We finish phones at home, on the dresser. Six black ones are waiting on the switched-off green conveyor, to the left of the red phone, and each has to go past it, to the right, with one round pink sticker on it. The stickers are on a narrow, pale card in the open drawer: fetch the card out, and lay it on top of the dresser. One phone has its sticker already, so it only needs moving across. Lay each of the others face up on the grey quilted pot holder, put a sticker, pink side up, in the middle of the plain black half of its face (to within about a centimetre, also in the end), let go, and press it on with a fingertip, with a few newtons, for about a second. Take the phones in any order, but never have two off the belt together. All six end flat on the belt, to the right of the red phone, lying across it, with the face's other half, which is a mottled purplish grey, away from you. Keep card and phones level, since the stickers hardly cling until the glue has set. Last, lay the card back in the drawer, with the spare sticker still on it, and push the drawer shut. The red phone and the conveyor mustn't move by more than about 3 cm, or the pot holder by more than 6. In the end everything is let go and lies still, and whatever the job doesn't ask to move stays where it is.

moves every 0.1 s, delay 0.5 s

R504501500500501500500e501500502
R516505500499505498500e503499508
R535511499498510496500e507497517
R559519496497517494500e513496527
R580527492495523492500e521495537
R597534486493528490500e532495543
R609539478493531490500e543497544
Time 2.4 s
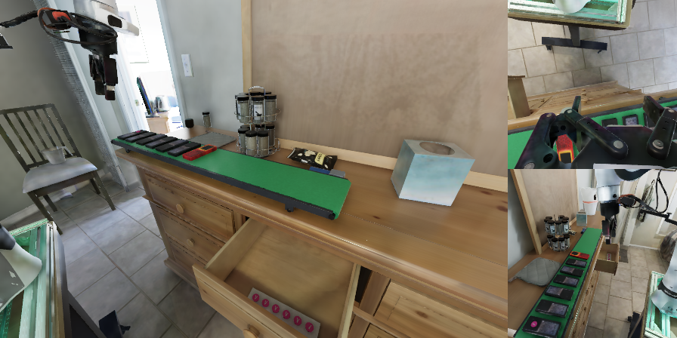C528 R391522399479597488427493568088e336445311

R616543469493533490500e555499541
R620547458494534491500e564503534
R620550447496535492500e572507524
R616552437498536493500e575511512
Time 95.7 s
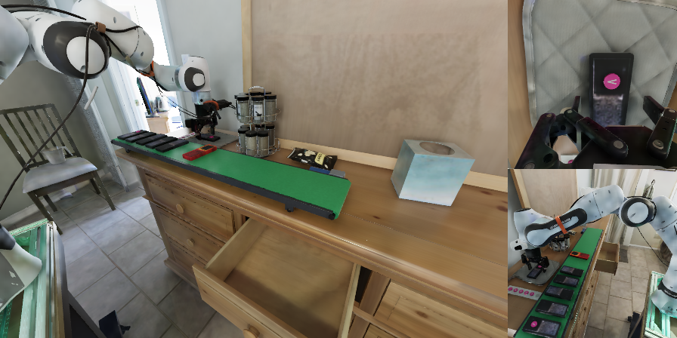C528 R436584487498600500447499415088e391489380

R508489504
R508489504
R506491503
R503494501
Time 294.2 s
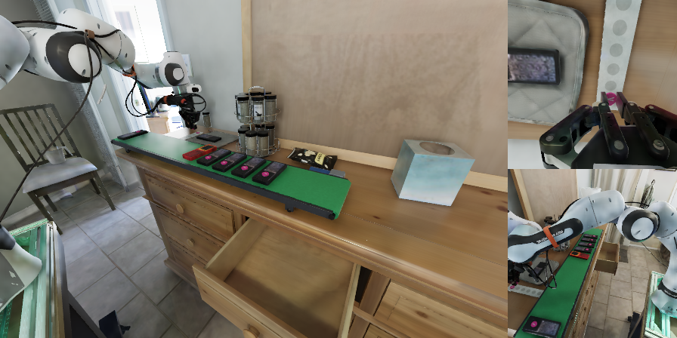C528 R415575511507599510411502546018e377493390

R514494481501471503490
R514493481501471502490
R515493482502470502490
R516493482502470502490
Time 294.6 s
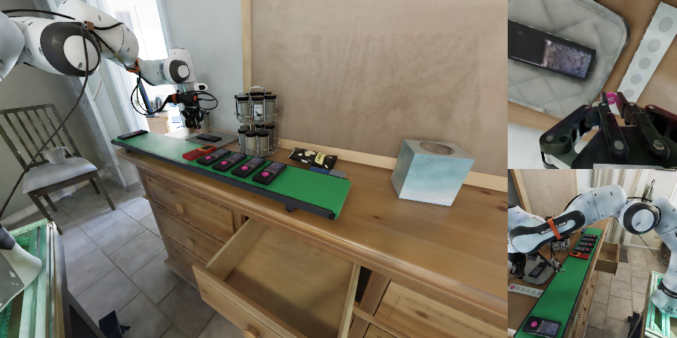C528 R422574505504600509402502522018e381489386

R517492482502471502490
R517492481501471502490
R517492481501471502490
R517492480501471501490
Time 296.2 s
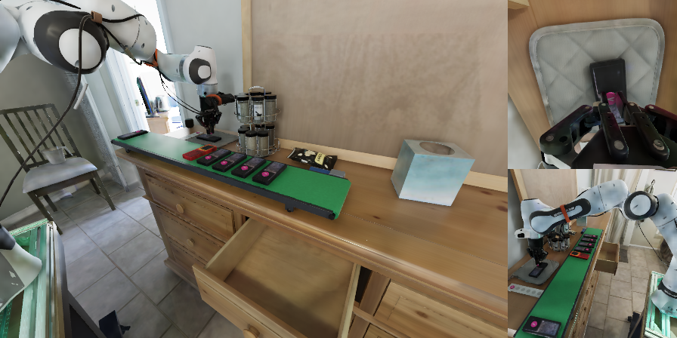C528 R443574484493600506433500425018e395485374

R507502498501495501490
R506500500501497501490
R505498501
R505496502
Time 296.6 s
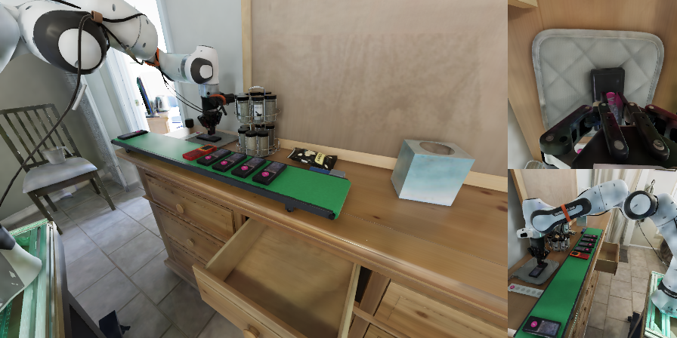C528 R445575482493600505442500418018e396485373

R505496502
R505496502
R505497502
R504498501
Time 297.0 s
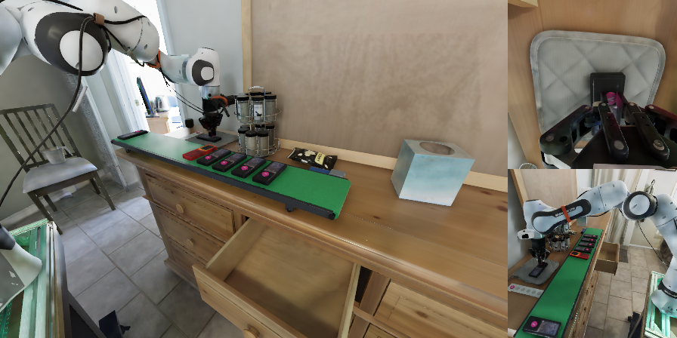C528 R445576481492600504445499417018e397486373

R503499502
R501499502
R500499502
hold
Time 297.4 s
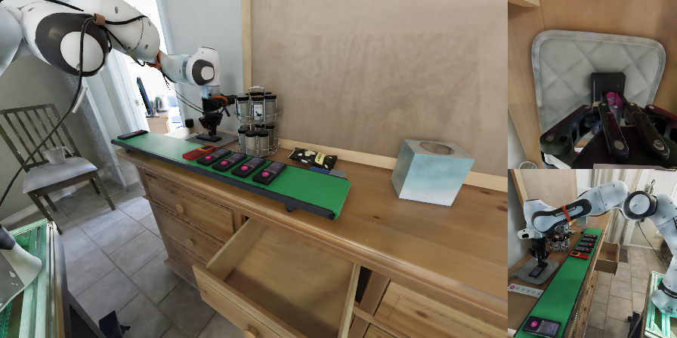C528 R446576481492600505445500416018e397486372

hold
hold
hold
hold
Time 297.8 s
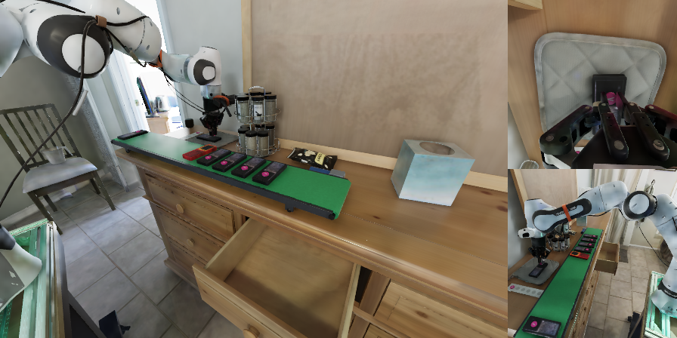C528 R446575481491599506445500416018e398486372

R500503499
R501505498
R501506498
R501507498
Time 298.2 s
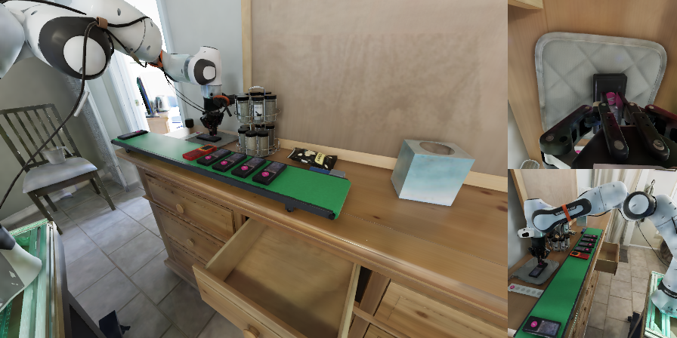C528 R446575481491599506445500416018e398487372

R501507498
R502507499
R502505499
R502504499
R503502500
R503502500
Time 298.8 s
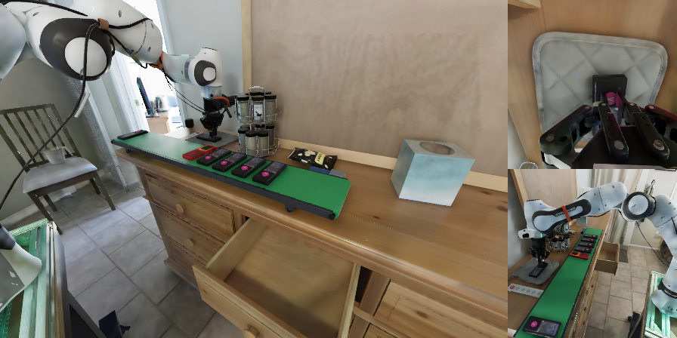C528 R446577481491599505446499416018e399487372

R503501500
R503501500
R503501500
R503501500
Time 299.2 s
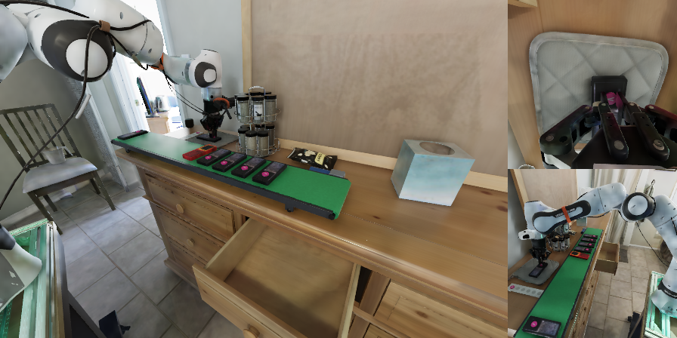C528 R446578481490599505446499416018e399488373

R501502499500500499540
R500502499500500500540
R499501499500500500540
R498501499500500500540
R498500499500500500540
R498499499500500500534
R499498499500500500525
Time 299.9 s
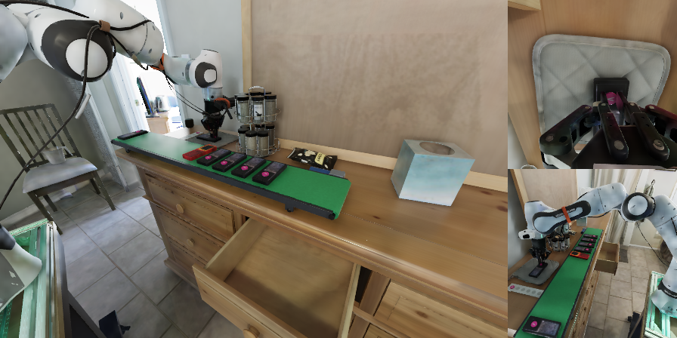C528 R447578481491599505445500416028e399488373

R499498499500500500516
R499498499500500500507
R499498499
R499498499
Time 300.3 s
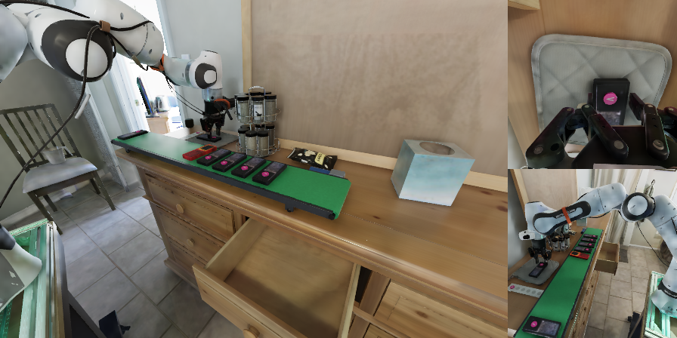C528 R447579481491599506446500416059e399488373

R499498499
R499498499
hold
hold
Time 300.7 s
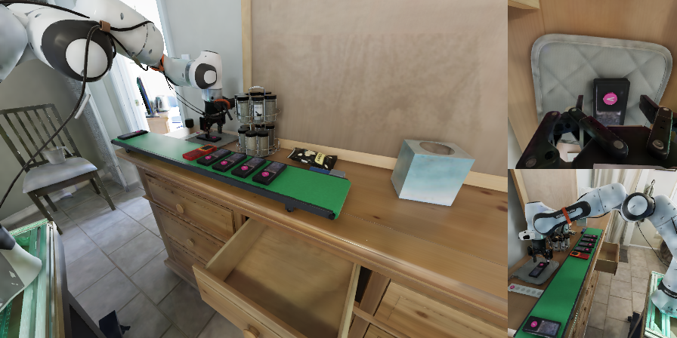C528 R447579481491599506446500416080e399488373

hold
R495500495
R490500490499500500500
R487500485498500498500
R487500483498500497500
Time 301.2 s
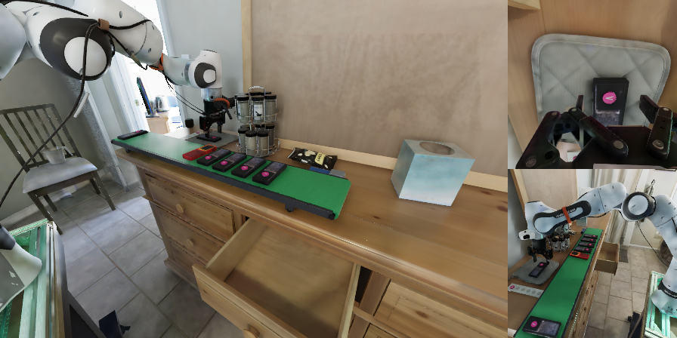C528 R447578481492600506446500416080e399487372

R489499483497501496500
R491499484497502496500
R495499488498502497500
R496500490498502496500
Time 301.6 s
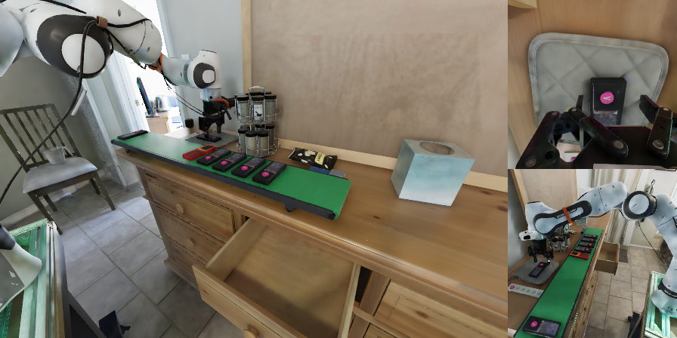C528 R445579479492600505447500415080e398485371

R497501490498502496500
R497502490497502495500
R497501491497502495500
R498500494498502496500
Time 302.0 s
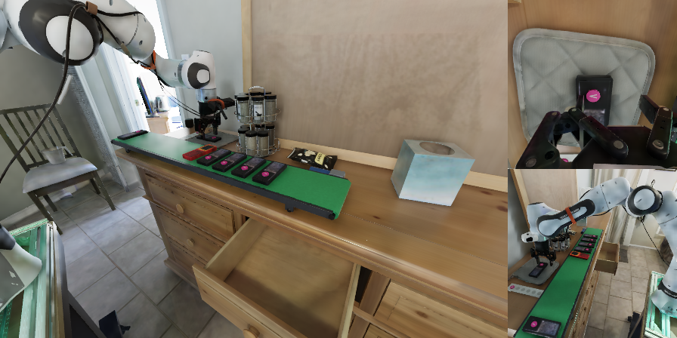C528 R442579476495600503448499415080e396480369

R499499498499502497500
R500499500500502497500
R501499501500502497500
R502499501500502498500
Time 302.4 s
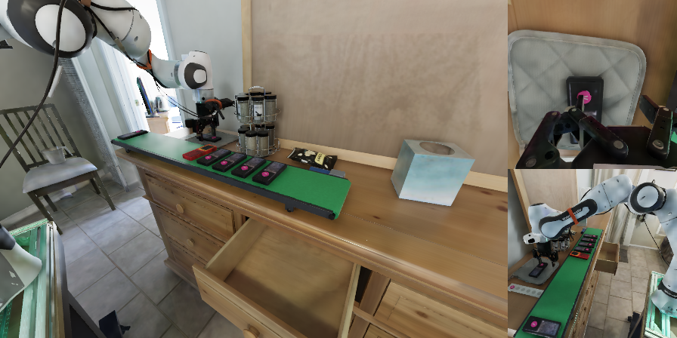C528 R441580473497600501447499415080e395478368

R502499502
R501499502
R500499502
R499499503
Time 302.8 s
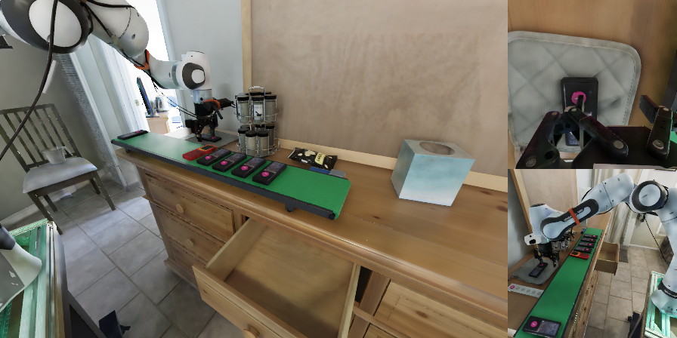C528 R440580472498600500447499415080e394477368

R498499502
R498499502
hold
hold
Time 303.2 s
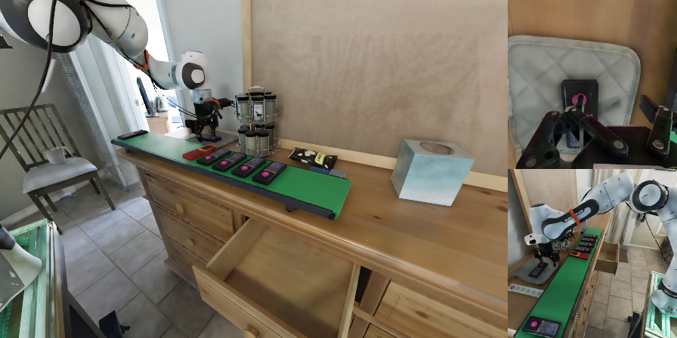C528 R441580471500600500446500416080e394476367

hold
hold
R501502500
R501504499
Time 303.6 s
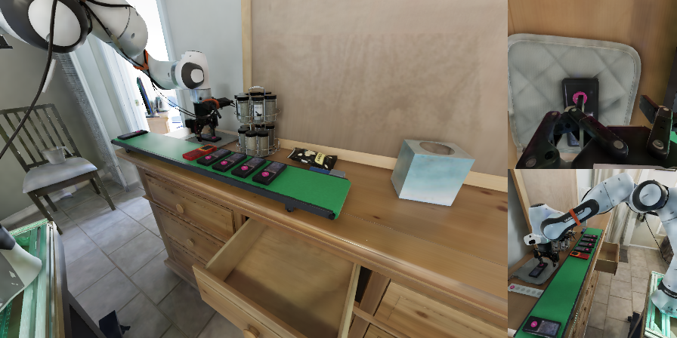C528 R440579472500600500446500416080e394476367

R500507500
R500508500
R499510500
R500511500
R500510501
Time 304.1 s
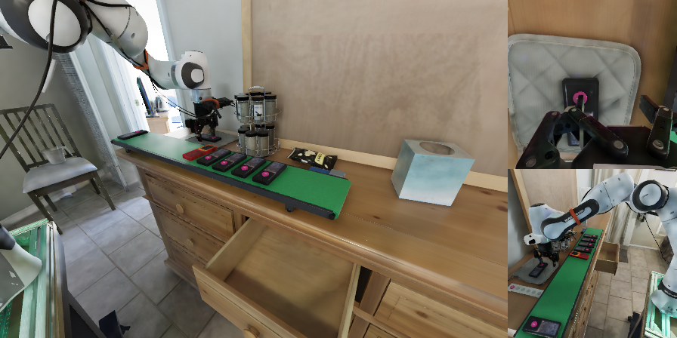C528 R441579472500600500446500416080e394476367

R500509502
R501507502
R501506502
R501505502
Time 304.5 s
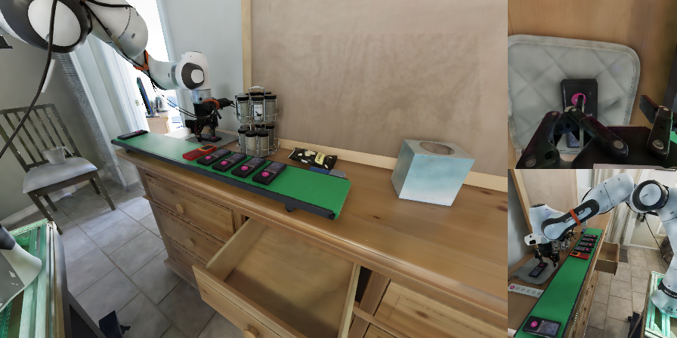C528 R440580471500600500446500416080e394476367

R500504501
R500504501
R500504501
R500504501
